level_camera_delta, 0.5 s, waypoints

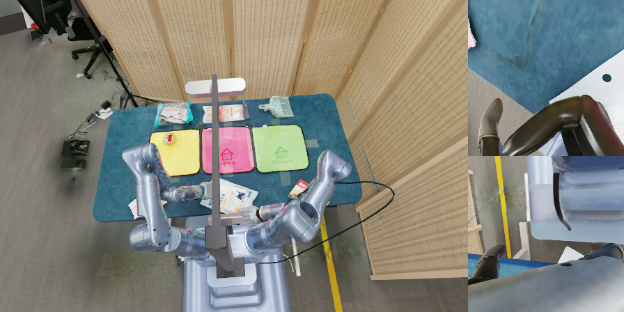R 64 1192 270, 25 97 1, -97 25 -4, 104, tips 4 67 145, 4 161 145, -14 84 91, -31 83 84, -45 82 69. L -187 1190 382, -45 87 -19, 80 49 36, 102, tips 12 64 141, 20 157 143, 32 81 98, 42 80 77, 56 83 63. Camera 1236, -2 89 46, 100 2 0

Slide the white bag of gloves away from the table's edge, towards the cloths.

R514514524500500500500 L498502497499500500501i500500500
